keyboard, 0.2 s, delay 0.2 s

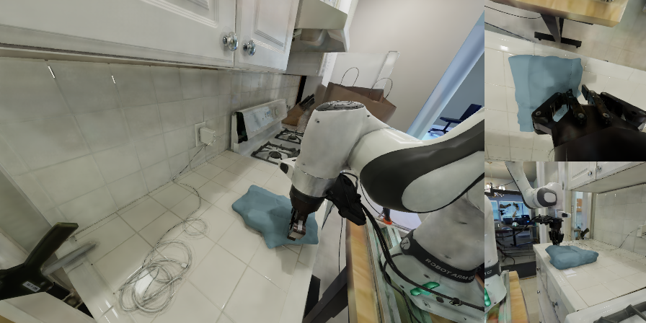R 170 383 280, -1 100 0, -33 0 -94, 31. Camera 455, 4 51 86, 100 -7 0

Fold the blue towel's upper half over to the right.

-
